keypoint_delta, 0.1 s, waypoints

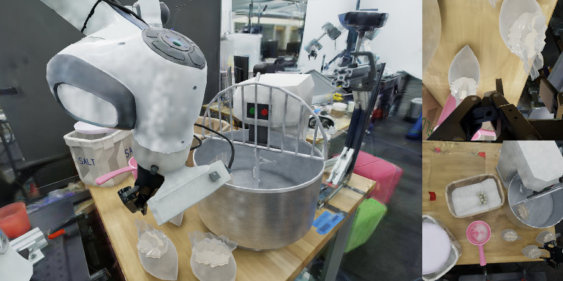R -136 301 358, -28 90 34, -74 2 -67, 47. Camera 508, -2 40 92, 100 4 0

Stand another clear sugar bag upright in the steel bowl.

R489509488491502497494500481
